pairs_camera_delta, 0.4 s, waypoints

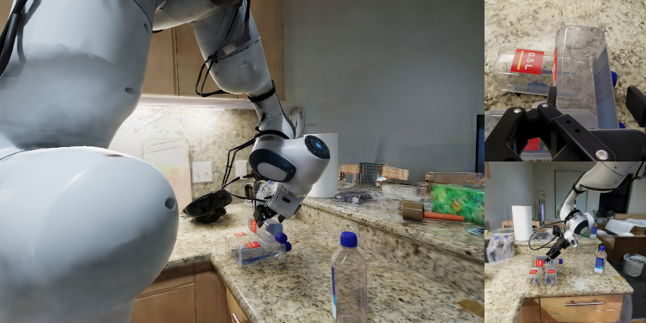R 88 195 795, -25 66 71, 92 -7 40, 73. Camera 358, -3 -100 -6

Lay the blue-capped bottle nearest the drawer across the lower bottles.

position x=+4 y=-84 z=-79 rotation rx=-15.1 ry=-11.3 rz=-8.0 grip=+16
